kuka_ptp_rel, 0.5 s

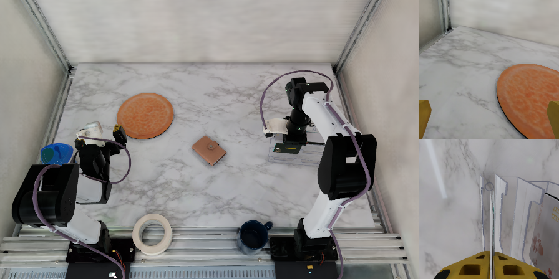R joints 5 102 82 -73 0 -80, 312 -282 102, -6 0 -100, 99 -11 -6, 1. L joints 2 89 11 68 -9 -9, 363 337 107, 97 18 -18, 20 -97 13, 93. Camera -164 -6 944, 51 -2 -86, -1 -100 1

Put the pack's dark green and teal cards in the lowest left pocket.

R: PTP_REL {A1 0.09, A2 0.03, A3 -0.21, A4 0.32, A5 -0.19, A6 0.10}
R: GRIP(0.0)
